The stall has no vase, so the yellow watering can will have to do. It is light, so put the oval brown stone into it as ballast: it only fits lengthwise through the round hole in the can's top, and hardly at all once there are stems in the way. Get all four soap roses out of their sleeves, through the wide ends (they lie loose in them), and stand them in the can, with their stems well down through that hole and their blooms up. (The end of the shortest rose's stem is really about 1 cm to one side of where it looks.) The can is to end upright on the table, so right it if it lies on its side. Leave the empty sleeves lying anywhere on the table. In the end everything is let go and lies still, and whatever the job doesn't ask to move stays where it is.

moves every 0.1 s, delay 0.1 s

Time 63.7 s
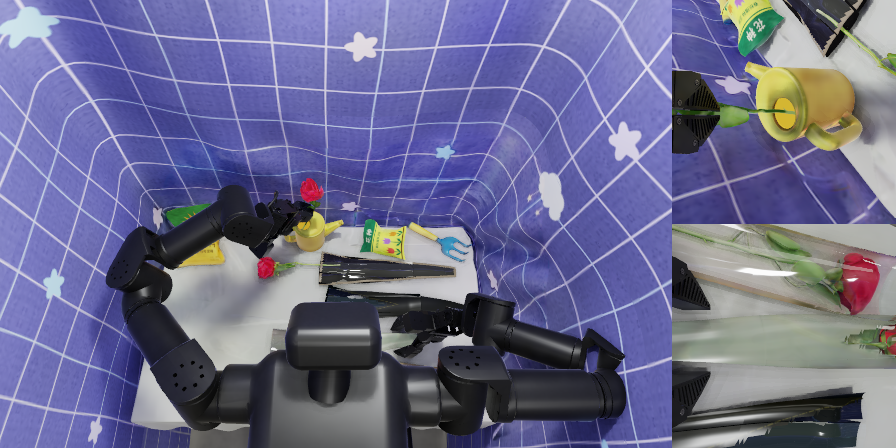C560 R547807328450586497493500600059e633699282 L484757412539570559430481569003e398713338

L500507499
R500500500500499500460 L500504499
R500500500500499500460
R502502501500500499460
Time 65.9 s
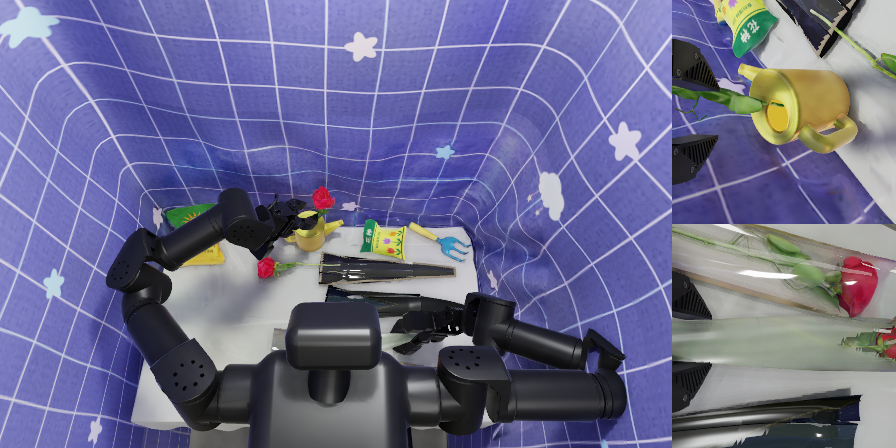C560 R547806327450586496492500600041e633699282 L484759411540570559431481570043e397714337

hold
hold
hold
R497493507500499498490 L489499490
R494486514501497496490 L478497479
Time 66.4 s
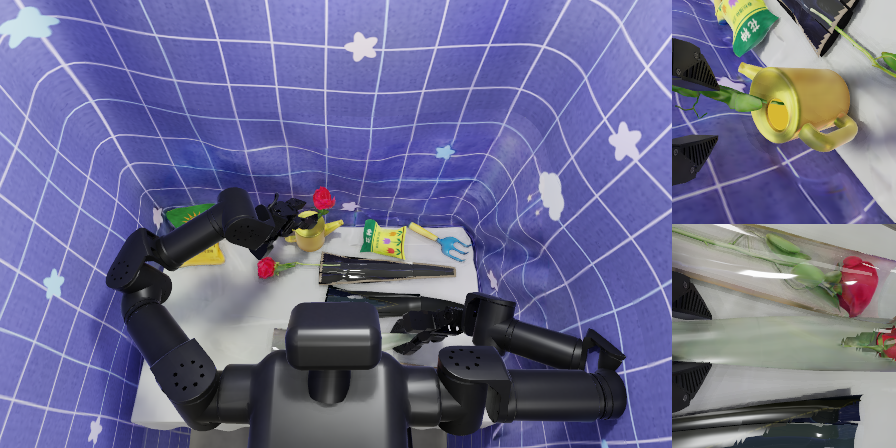C560 R547806328451587496492501600041e633699283 L483759411540570559431481570043e397713336

R490485513502496498490 L482498483
R485480514502495498490 L486500481497497499500
R485476518501494495490 L482502474494494497500
R483477518502494497490 L482501480496494497500
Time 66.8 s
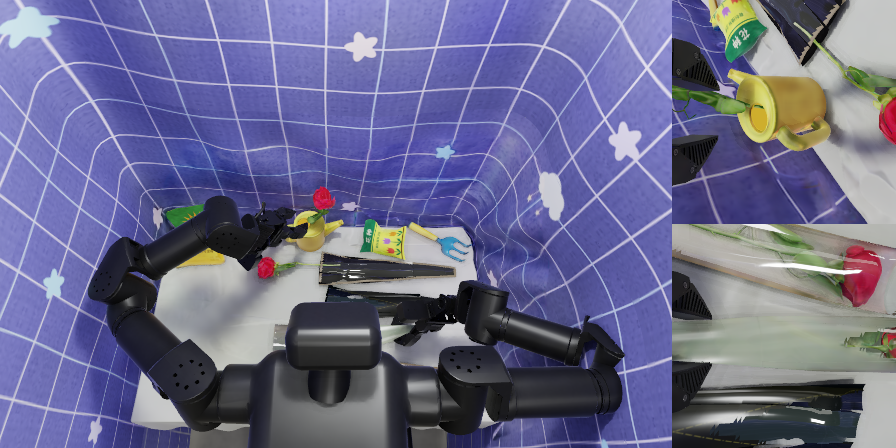C560 R547802334459591494488501599041e633701287 L476759402539572558428484568043e390713331

R483476519503493497490 L491504485494492497500
R484473520502493495490 L497506486490490496500
R483477517503494497490 L498506492492493497500
R484478517502493497490 L498506492493492496500
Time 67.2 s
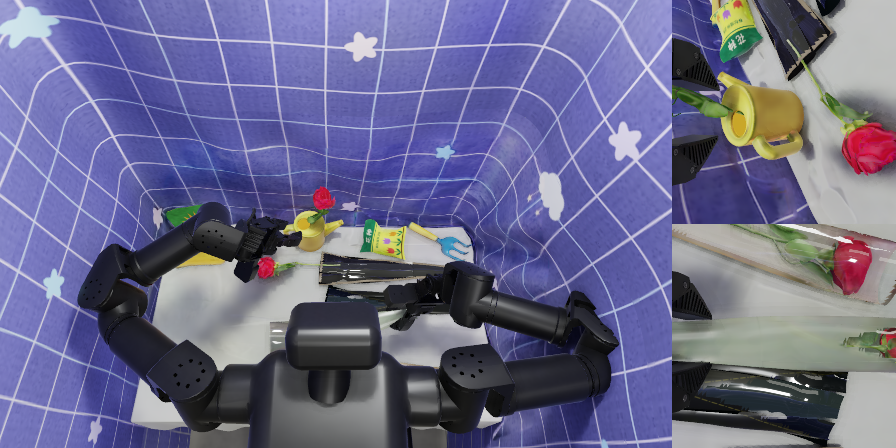C560 R543793342466594494482500598041e630704297 L472760395536576555420495560043e386713327

R485475519501493495490 L498507488490489495500
R485478519503494497490 L497507490492492497500
R484477515503494496490 L497506492493492497500
R483473515503493493490 L497507490492491496500
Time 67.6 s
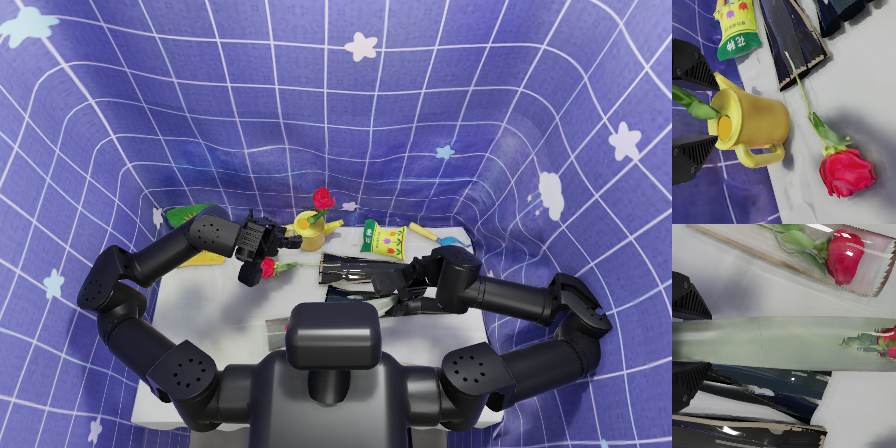C560 R540785348474596493475501597041e625705309 L472761391534579550413506550043e385713326

R480471517504492494490 L497507490492492497500
R479471512504493494490 L498507490492492497500
R479470509504494492490 L498507490492491497500
R477467508504492492490 L497507489492491497500
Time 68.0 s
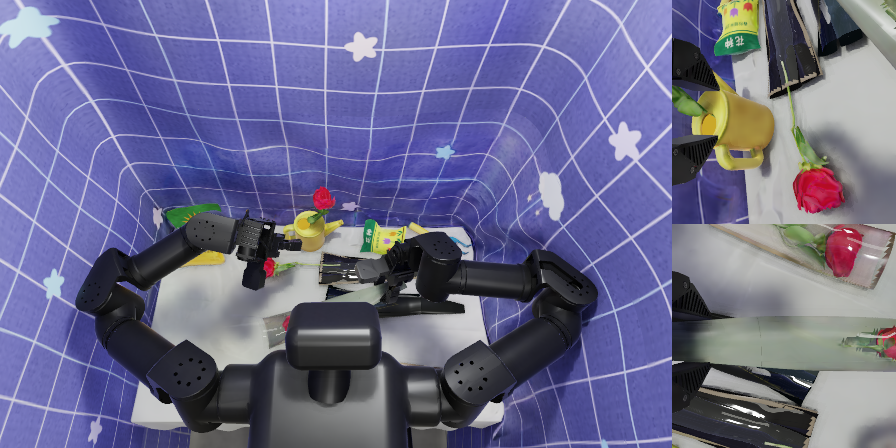C560 R535776354484599495470500595041e618704321 L472763388533582546409515539043e385714325

R483478505503494495490 L499505492495495498500
R485478506503495495490 L498505493495495498500
R483473505503494492490 L498506490493493497500
R479468509505493491490 L497507489492492497500e497508494
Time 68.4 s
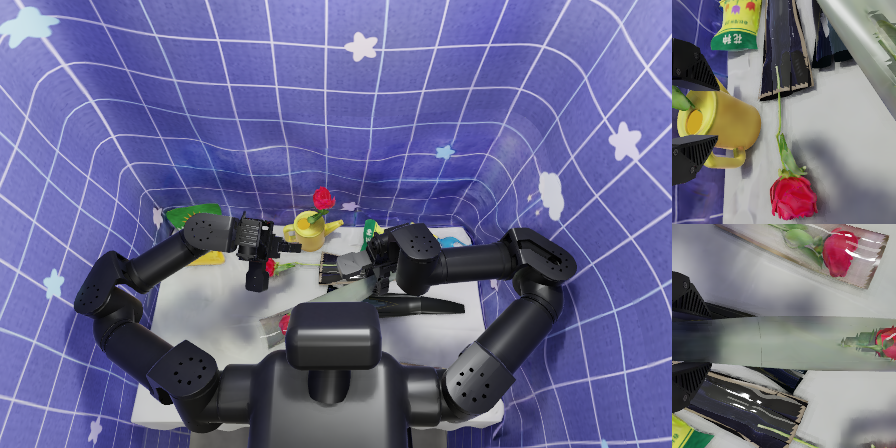C560 R528764357496600498464500593041e606696335 L471764385532585541406523526043e383715323

R485478505503494494490 L498505492494495498500e499507496
R489476506503494494490 L500504492494494497500
R490471506503494492490 L499505490492491496500
R489468508504493492490 L498506488492491496500
